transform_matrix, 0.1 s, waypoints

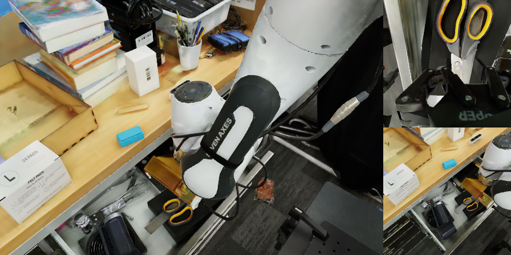R 448 48 246, -1 0 -100, 100 4 -1, 43. Camera 165 355 935, 47 -50 -73, -73 -69 0
matrix: -0.039 0.999 -0.007 0.448 0.999 0.039 -0.004 0.048 -0.003 -0.007 -1.000 0.246; gripper: 0.043

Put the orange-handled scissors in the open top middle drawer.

matrix: -0.036 0.999 0.002 0.452 0.999 0.036 -0.005 0.049 -0.005 0.001 -1.000 0.244; gripper: 0.042
